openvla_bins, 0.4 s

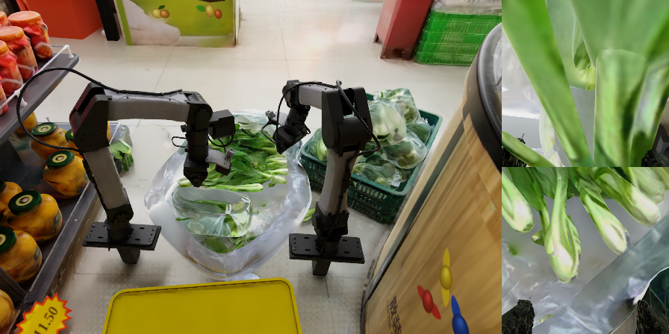R 120 -70 1097, -16 59 79, 71 -49 51, 58. L -159 32 957, -10 73 68, -6 68 -73, 57. Camera 917, 1 -74 -67

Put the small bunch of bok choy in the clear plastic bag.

117 153 149 116 118 104 156 128 128 127 128 128 128 145
